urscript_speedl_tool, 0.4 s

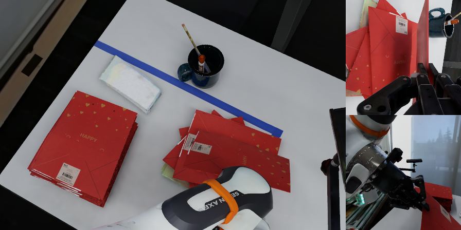R 122 1032 305, -7 68 73, 19 -70 68, 10. Camera 1251, 0 91 40, 100 0 0

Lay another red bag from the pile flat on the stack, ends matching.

speedl(in_tool([0.000, -0.001, 0.001, 0.00, 0.00, 0.00]), a=5)
rq_move(254)
